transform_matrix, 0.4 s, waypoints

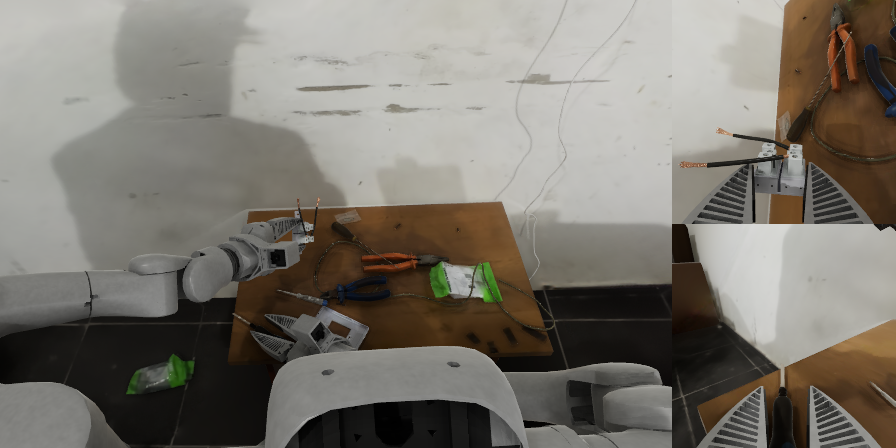R 450 180 27, 58 74 -35, 78 -62 0, 37. L 607 97 146, 70 -46 -54, -62 -3 -78, 47. Camera -58 24 917, 67 -1 -75, -5 -100 -3
right matrix: 0.216 0.784 0.581 0.450 0.272 -0.620 0.736 0.180 0.938 -0.001 -0.347 0.027; gripper: 0.037
left matrix: -0.339 -0.625 0.704 0.607 -0.889 -0.032 -0.456 0.097 0.307 -0.780 -0.545 0.146; gripper: 0.047

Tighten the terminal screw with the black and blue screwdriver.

right matrix: 0.212 0.789 0.577 0.450 0.272 -0.615 0.740 0.185 0.939 0.000 -0.345 0.018
left gripper: 0.004
